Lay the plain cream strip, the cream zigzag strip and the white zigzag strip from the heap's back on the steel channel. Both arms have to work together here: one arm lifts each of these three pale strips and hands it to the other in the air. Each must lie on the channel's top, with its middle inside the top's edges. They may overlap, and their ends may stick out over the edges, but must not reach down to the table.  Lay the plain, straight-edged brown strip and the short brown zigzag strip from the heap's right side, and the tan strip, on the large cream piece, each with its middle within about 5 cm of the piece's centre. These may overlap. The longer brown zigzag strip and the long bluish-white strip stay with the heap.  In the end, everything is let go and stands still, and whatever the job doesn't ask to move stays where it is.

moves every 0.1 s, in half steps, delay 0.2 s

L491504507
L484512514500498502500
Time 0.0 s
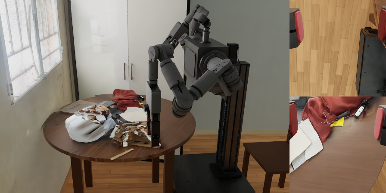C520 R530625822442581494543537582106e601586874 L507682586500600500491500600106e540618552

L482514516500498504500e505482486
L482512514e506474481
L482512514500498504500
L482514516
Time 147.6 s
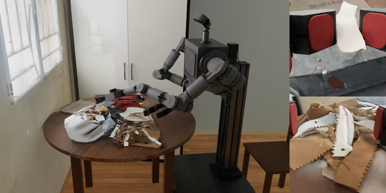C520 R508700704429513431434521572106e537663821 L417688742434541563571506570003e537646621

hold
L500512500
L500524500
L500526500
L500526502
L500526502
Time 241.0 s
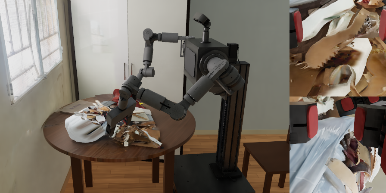C520 R458695697472538412495408462056e505592823 L455705663485574565578469554106e536641575

L500502500
L500504500
L498506500
L498506500
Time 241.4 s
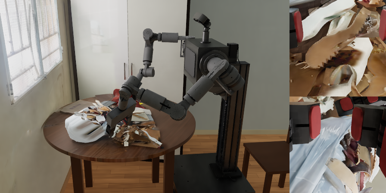C520 R458695697472538412495408462053e505592823 L455706663485574565578469554106e536641576

hold
L500502500
L500504502
L498506502
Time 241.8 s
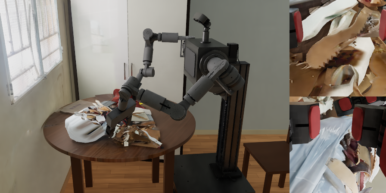C520 R458695697472538412495408462050e505592823 L455707663485574565578469554106e536641576

L500500500
L500500500
hold
L500500498
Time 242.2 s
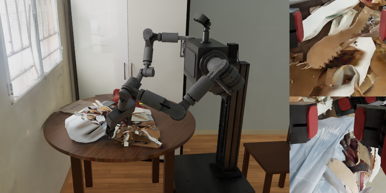C520 R458695697472538412495408462057e505592823 L455707663485574565578468554106e536641576

L502498498
hold
hold
hold
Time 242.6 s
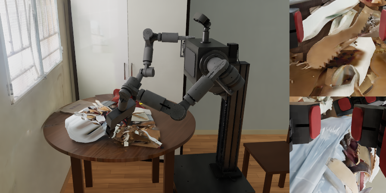C520 R458695697472538412495408462053e505592823 L455707663485574565578469554106e536641576

hold
hold
hold
hold
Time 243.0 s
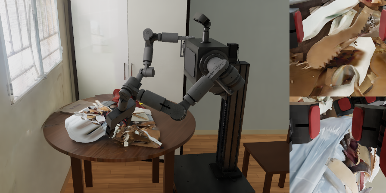C520 R458695697472538412495408462050e505592823 L455707663485574565578469554106e536641576

hold
hold
hold
hold
